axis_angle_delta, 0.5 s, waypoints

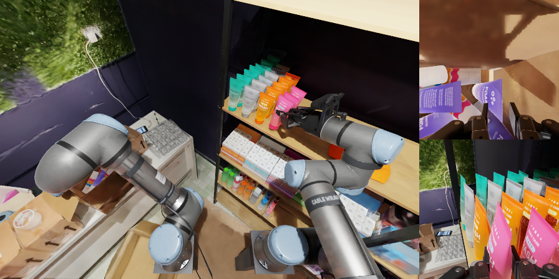R 392 -209 653, 80 50 -34, 53 -85 0, 27. L 487 731 167, 38 1 -92, 80 -49 33, 30. Camera -92 57 1097, 62 0 -78, 0 -100 0

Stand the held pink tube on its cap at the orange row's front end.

right position: -0.3 -0.2 -0.9; rotation: -0.75 -0.66 0.00 1.5; gripper: 4.0
left position: 0.8 0.2 -2.7; rotation: 0.11 0.95 -0.29 1.4; gripper: 1.4
